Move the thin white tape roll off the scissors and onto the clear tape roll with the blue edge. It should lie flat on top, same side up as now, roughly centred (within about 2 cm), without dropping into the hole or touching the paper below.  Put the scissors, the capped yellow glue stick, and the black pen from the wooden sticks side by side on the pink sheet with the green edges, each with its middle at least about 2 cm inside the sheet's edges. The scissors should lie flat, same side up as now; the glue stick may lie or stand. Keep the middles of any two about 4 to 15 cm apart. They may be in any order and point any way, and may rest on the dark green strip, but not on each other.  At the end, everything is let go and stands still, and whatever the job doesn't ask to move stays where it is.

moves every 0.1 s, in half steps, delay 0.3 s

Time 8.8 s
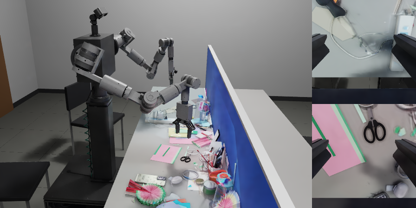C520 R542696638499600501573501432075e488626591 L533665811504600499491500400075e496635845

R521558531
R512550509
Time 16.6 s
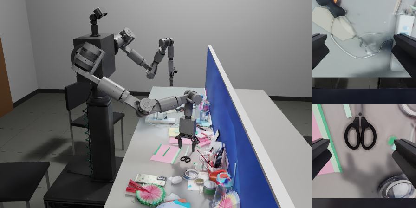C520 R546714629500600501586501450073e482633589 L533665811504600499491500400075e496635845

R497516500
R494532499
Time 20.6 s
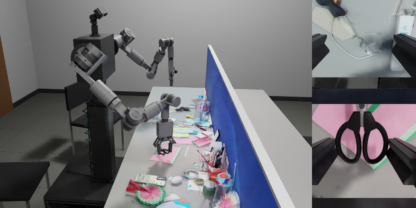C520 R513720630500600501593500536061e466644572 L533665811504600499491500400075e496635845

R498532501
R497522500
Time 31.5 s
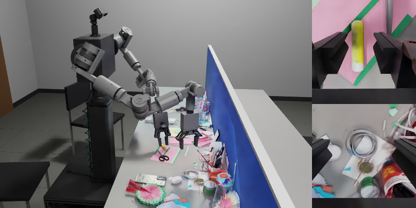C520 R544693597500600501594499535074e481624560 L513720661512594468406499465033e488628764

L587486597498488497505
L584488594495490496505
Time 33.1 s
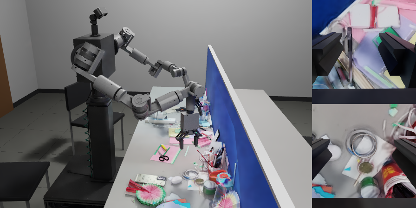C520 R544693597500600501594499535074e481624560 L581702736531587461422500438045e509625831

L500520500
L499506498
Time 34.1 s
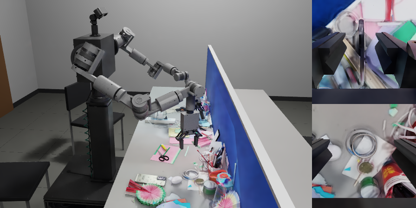C520 R544693597500600501594499535074e481624560 L585712739531587461422499437028e507627829

L501540494
L499528496
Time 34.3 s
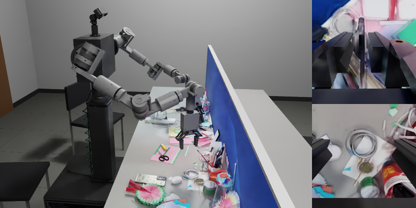C520 R544693597500600501594499535074e481624560 L586717737531587461422500437019e507628826

L499520498
L500510500500500500479
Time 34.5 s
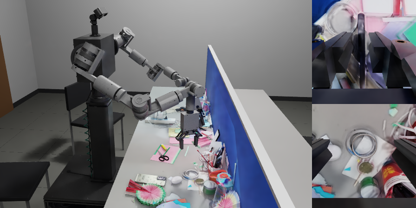C520 R544693597500600501594499535074e481624560 L587723737531587461422500437020e506629822

L500502500500500500479
L499500498500500500490
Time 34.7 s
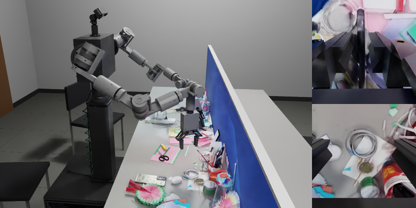C520 R544693597500600501594499535074e481624560 L587725736531587461422499437020e506630821

L500500500500500500491
L500500500500500500491
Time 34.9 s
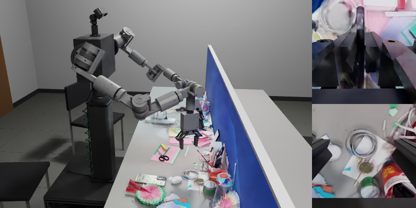C520 R544693597500600501594499535074e481624560 L587726736531587461422499437010e505631821

L500500500500500500491
L500480500
L500460500
L490432487
L481408472
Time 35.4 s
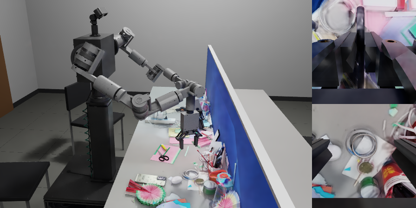C520 R544693597500600501594499535074e481624560 L587725736531586460422499437010e505630821

L461428439502508499491
L445454414502512499491
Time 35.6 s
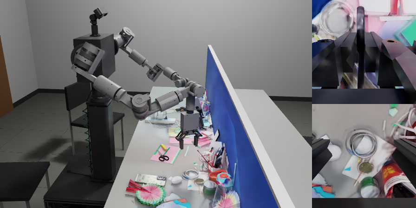C520 R544693597500600501594499535074e481624560 L585721735531587460422499437010e506629823

L435476401500512500491
L434490400500512500491
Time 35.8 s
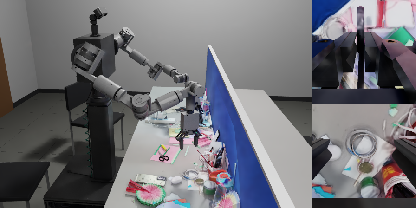C520 R544693597500600501594499535074e481624560 L583711731531586460422499438010e508627824

L432492398500512500491
L432492398500512500491
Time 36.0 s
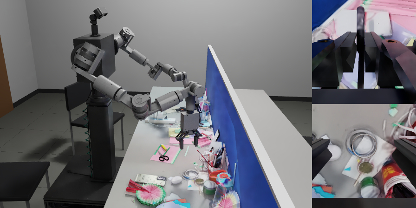C520 R544693597500600501594499535074e481624560 L576707721529587459419499441010e508627820

L432492398500512500491e484512427
L433492395500512500491e481510422
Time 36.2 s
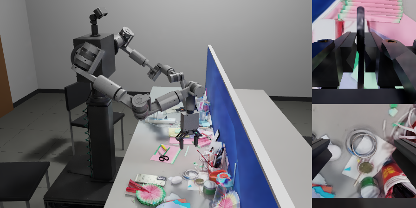C520 R544693597500600501594499535074e481624560 L569706710527587458417499445010e508628813

L430492395500512500491
L431490396499512498491
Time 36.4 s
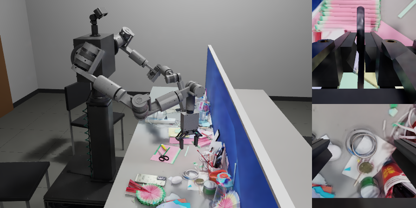C520 R544693597500600501594499535074e481624560 L561705699525587457414499449010e507629806

L431492396499512498491
L431494396500512500491
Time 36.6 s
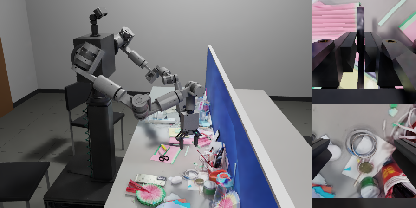C520 R544693597500600501594499535074e481624560 L554705688523587456412499452010e505630797

L432498398500512500491
L431500399500514500491
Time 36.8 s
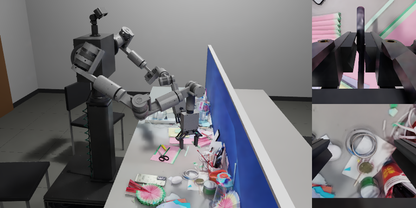C520 R544693597500600501594499535074e481624560 L547704677521587455410500456010e503629789

L449516426500508500491
L468530451
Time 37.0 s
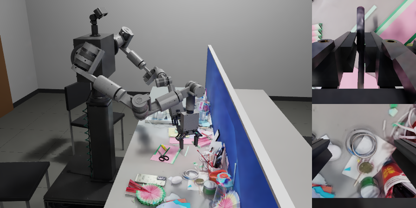C520 R544693597500600501594499535074e481624560 L539704667520587455408500460010e500627779

L486536478e493488478
L495534494e504490492
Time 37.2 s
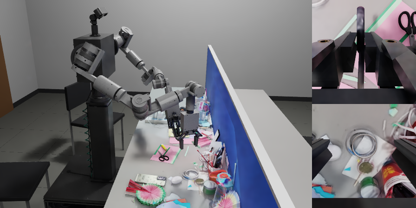C520 R544693597500600501594499535074e481624560 L533705656518587453407500464010e496626771

L503516500
hold
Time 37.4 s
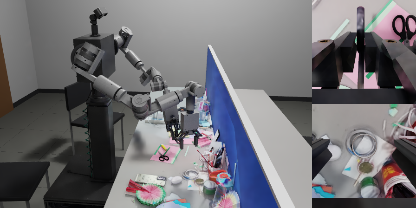C520 R544693597500600501594499535074e481624560 L529709653517587454406500465010e494625767

hold
hold
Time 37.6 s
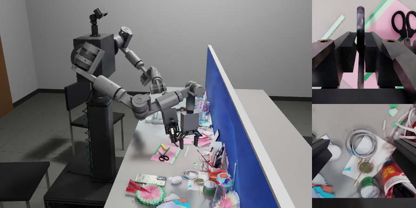C520 R544693597500600501594499535074e481624560 L529712652517587454407500464010e494624766

hold
L500522503
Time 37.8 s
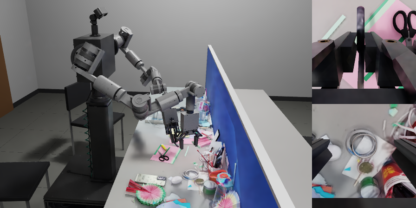C520 R544693597500600501594499535074e481624560 L530712652517587454407500464010e494624766

L498544504
L499552506
L497550502
L496538501e490498487
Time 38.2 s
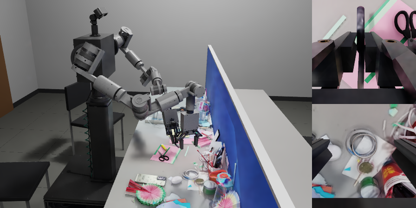C520 R544693597500600501594499535074e481624560 L530715653518587453407500464010e493625765

L497526500e497492490
L502512499500500500515
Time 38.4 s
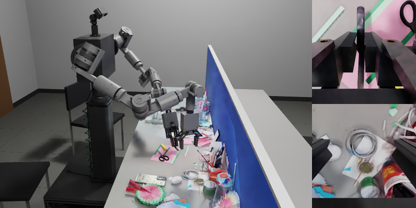C520 R544693597500600501594499535074e481624560 L530720653518587454407500464010e491626764

L500502500500500500515
L500500500500500500513
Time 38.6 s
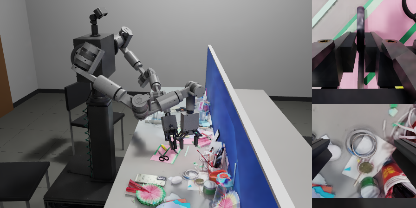C520 R544693597500600501594499535074e481624560 L529725653517587454406500465010e489626763

hold
hold
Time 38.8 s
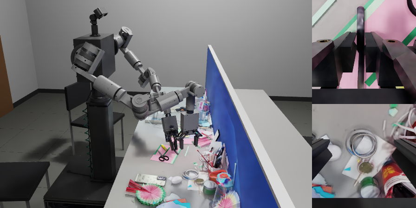C520 R544693597500600501594499535074e481624560 L529726654517587454407500464015e489626762

hold
hold
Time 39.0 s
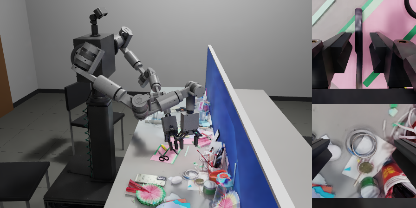C520 R544693597500600501594499535074e481624560 L529726653517587454407500464023e489626762

L499480498
L500462500
L499434506500500500506
L498412514500500500506
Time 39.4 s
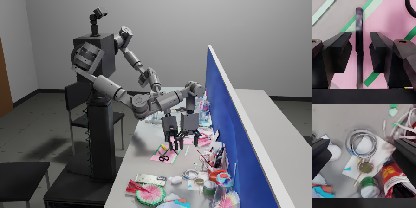C520 R544693597500600501594499535074e481624560 L529725653517587453407499465023e490625763

L495398526499502498525e565468556
L492394542500500500522e563466560
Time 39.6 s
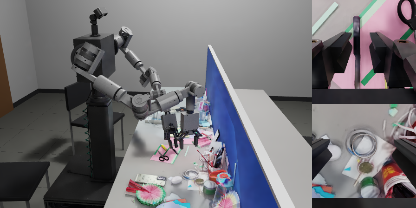C520 R544693597500600501594499535074e481624560 L528719653517587453406499465023e493624765

L492402542502500499532
L492412539500500497520
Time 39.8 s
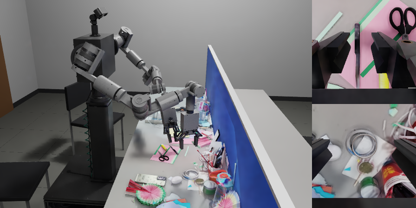C520 R544693597500600501594499535074e481624560 L527709654517587453406499465031e499622770

L493436528499500498519
L497460520500500500509
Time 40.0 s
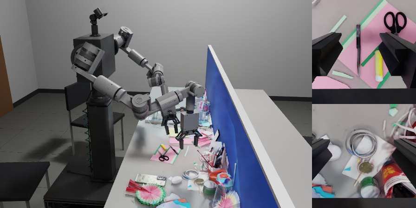C520 R544693597500600501594499535074e481624560 L526698659517587453406499465050e505619776

L499480508500500500506
L501494502
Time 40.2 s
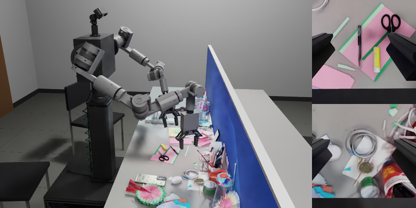C520 R544693597500600501594499535074e481624560 L525689663517587453406499465066e509617780

hold
hold
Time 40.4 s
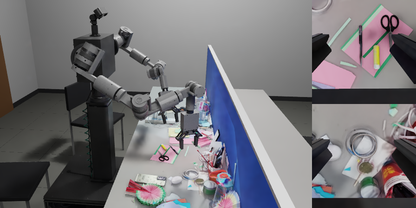C520 R544693597500600501594499535074e481624560 L525686664517586453406500465072e510616782

hold
hold
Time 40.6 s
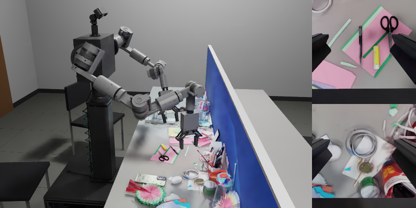C520 R544693597500600501594499535074e481624560 L525685664517586453406499465072e510615782

hold
hold
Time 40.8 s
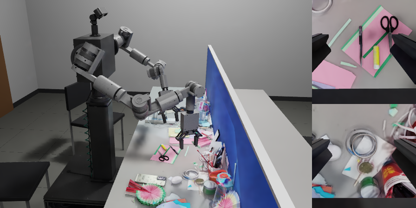C520 R544693597500600501594499535074e481624560 L525685664517586453406499465072e510615782

hold
hold
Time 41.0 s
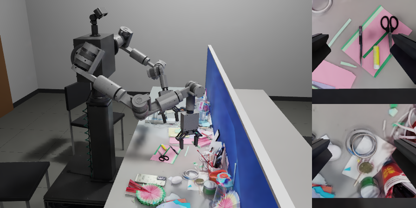C520 R544693597500600501594499535074e481624560 L525685664517586453406499465072e510615782

hold
hold
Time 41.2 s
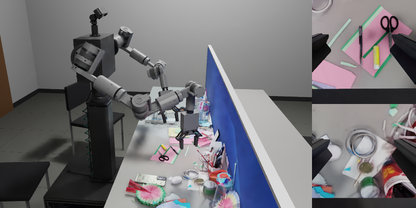C520 R544693597500600501594499535074e481624560 L525685664517586453406499465072e510615782

hold
hold
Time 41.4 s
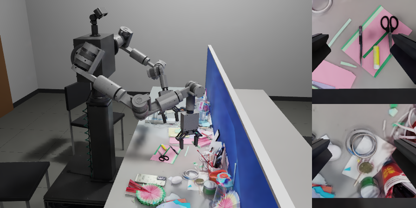C520 R544693597500600501594499535074e481624560 L525685664517586453406499465072e510615782

hold
hold
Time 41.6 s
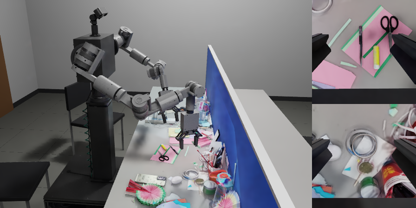C520 R544693597500600501594499535074e481624560 L525685664517586453406499465072e510615782

done
